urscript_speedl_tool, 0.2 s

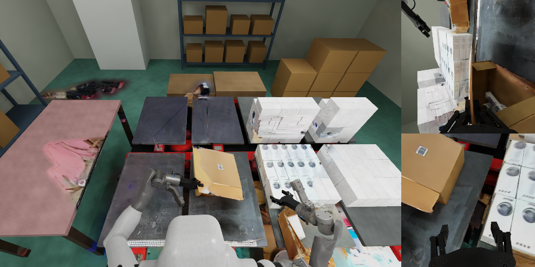R 427 923 435, -33 58 74, 91 1 40, 72. L 24 950 497, 92 40 4, -39 91 -10, 5. Camera 1162, 1 72 69, 100 -2 0

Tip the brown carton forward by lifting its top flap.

speedl(in_tool([0.000, 0.000, 0.000, 0.00, 0.00, 0.00]), a=5) # right
rq_move(0) # right
speedl(in_tool([0.018, 0.024, 0.009, 0.00, 0.00, 0.00]), a=5) # left
rq_move(255) # left
